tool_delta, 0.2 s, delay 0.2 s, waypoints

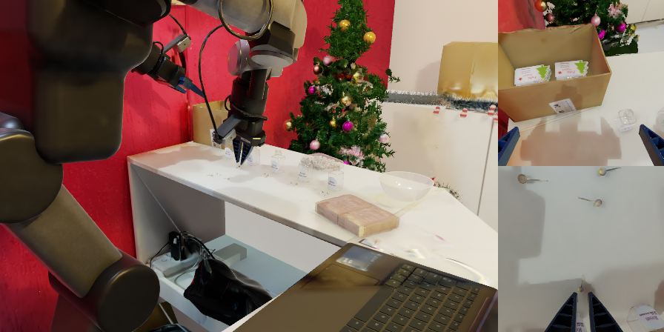R -23 358 1159, -13 95 29, -80 -27 53, 9. L -161 199 1275, 64 58 51, 62 0 -78, 101. Camera 383, 0 31 95, 100 0 0

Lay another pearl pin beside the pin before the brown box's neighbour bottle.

R500502490501501488499
